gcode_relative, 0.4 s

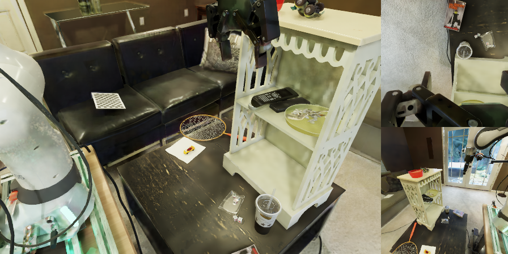R 387 -178 733, 14 -16 -98, -1 99 -16, 84. Camera 92 -491 894, 40 70 -58, 86 -51 -3

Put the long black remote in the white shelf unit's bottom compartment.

G91 G1 X35.6 Y34.0 Z-28.2 A1.9 B-4.8 C0.5 S84.2
